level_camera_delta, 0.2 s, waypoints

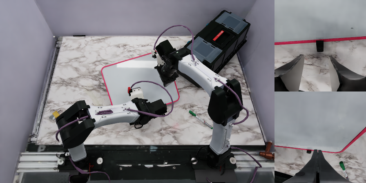R 136 837 508, -15 96 25, 89 2 45, 0. L -1 895 355, -15 83 54, 96 0 27, 44. Camera 956, 0 88 48, 100 0 0

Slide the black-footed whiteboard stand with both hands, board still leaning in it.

R494501500498495496500 L498502498498500502499
